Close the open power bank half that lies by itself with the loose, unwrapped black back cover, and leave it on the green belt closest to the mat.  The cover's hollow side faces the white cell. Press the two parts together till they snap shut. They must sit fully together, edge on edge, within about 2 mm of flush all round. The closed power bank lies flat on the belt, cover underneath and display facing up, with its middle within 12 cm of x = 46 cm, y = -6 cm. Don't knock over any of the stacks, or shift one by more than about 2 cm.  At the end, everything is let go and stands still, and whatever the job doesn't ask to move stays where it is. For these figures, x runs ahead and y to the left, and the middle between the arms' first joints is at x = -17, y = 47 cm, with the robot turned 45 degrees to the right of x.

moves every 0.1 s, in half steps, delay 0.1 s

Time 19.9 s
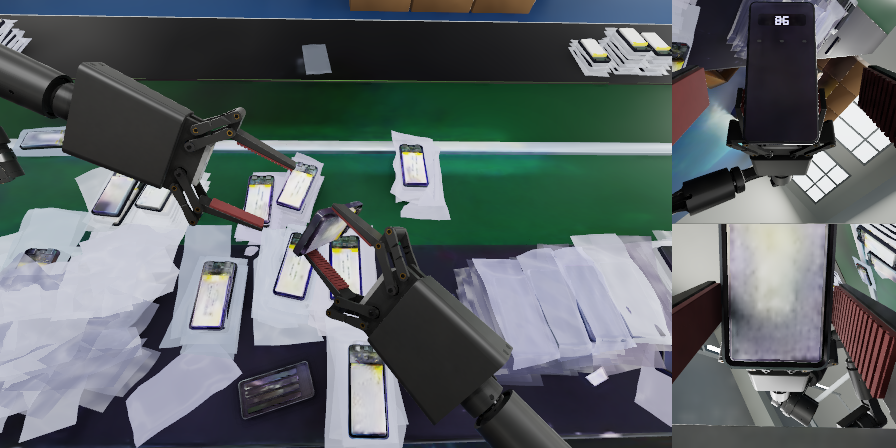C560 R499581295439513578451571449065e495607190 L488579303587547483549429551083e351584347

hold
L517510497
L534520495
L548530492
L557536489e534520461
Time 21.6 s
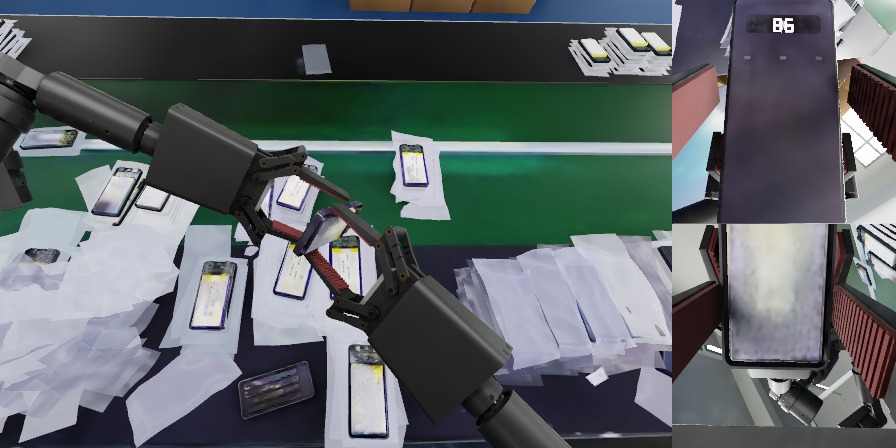C560 R499581295439513578451571449065e495607190 L504588300586547483549429551065e360587338

L500500500500500500460
L500500500500500500460
L500500500500500500460
hold
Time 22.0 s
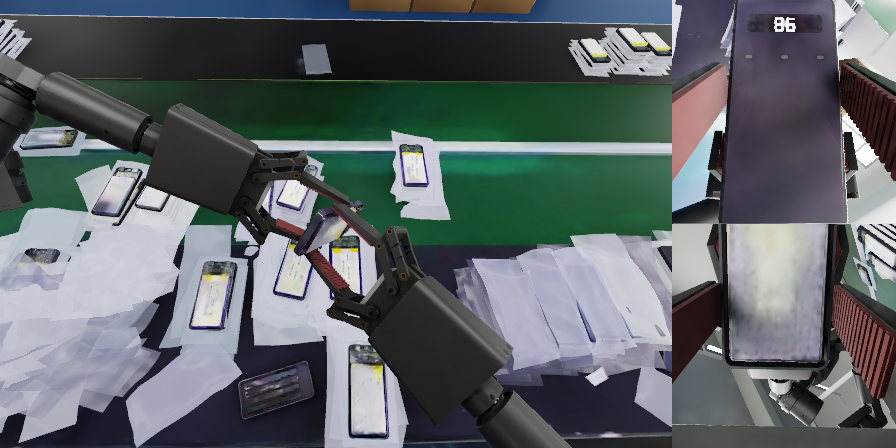C560 R499581295439513578451571449065e495607190 L504588300586547483549429551065e360587338

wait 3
R500500500500500500517
R500500500500500500517
R500500500500500500516
R500500500500500500508
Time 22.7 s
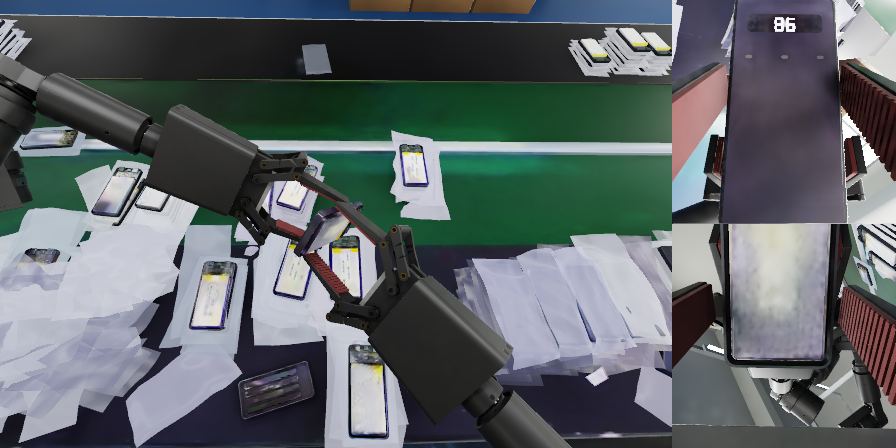C560 R499581295439513578451571449079e495607190 L504589300586548483549429551065e360587338

hold
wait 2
R510498487 L487496501503502500490
R522496473 L472490502
R546494452500498494500 L461510488521514505490
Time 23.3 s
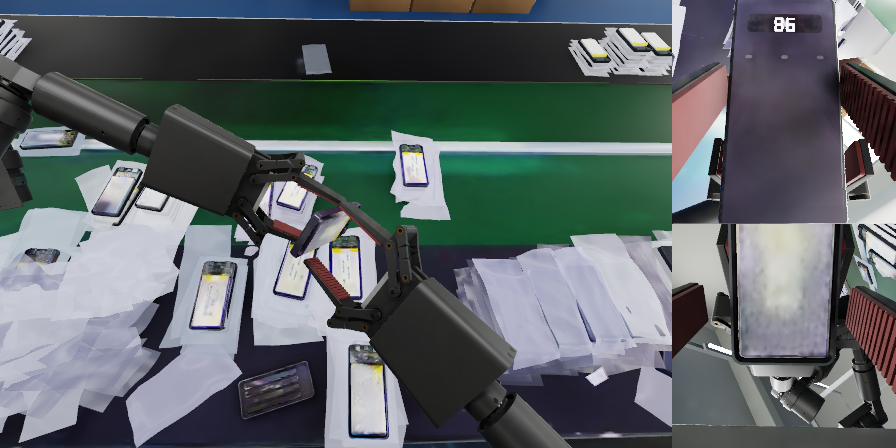C560 R501579293438513578451571450080e498606189 L501587300586548483550429549065e360586340

R566494439500496489500 L455534474539526509490
R593504438499488473500 L458548466547530510490
R612514441500482460500 L462552461551534509490e508484503
R621514446499482456500 L462556459551534509490e511486497
